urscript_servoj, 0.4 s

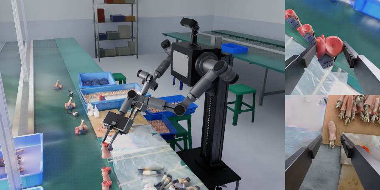R joints 140 -108 -129 -74 4 98 35, 442 -5 72, 49 8 -87, 17 -99 0, 37. L joints -130 -99 125 -63 25 82 -67, 684 333 118, 60 36 -71, 52 -85 1, 44. Camera 943 1614 869, -32 -88 -34, -94 34 0
servoj([2.4438, -1.8884, -2.2573, -1.2985, 0.0625, 1.7170, 0.6070]) # right
rq_move(153) # right
servoj([-2.2701, -1.7292, 2.1836, -1.0967, 0.4286, 1.4322, -1.1625]) # left
rq_move(132) # left

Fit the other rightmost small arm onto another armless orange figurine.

rq_move(157) # right
servoj([-2.1599, -1.6331, 2.2108, -1.3584, 0.3274, 1.4049, -0.9476]) # left
rq_move(255) # left
